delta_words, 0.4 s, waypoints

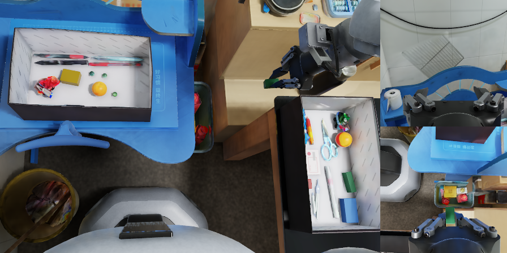R 285 680 259, -23 97 3, -7 -4 100, 17. L -334 579 249, 23 26 94, 97 0 -24, 90. Camera 906, 13 97 21, 99 -13 0

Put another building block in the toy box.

R right 106 up 17 near 119 tipnear 2 cw 3 tipleft 5 close 17
